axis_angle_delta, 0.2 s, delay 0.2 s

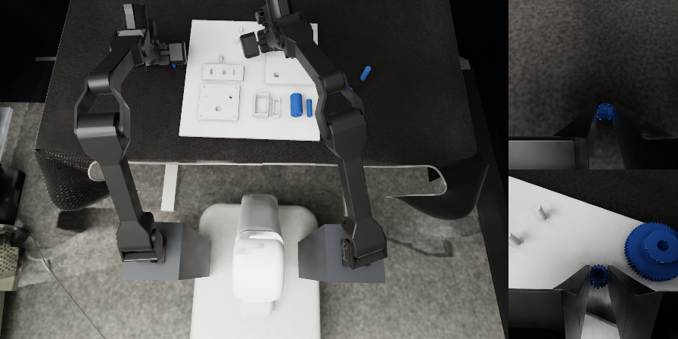R 599 -37 31, 59 21 -78, 33 -94 0, 13. L 553 287 14, 55 3 -84, 6 -100 0, 11. Camera -46 -7 838, 29 1 -96, 1 -100 0

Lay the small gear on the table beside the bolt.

right position: -1.8 -2.0 2.7; rotation: 0.01 -0.08 -1.00 1.4; gripper: 0.8
left position: 0.0 0.0 -0.2; rotation: 0.08 0.63 0.78 0.3; gripper: 0.6
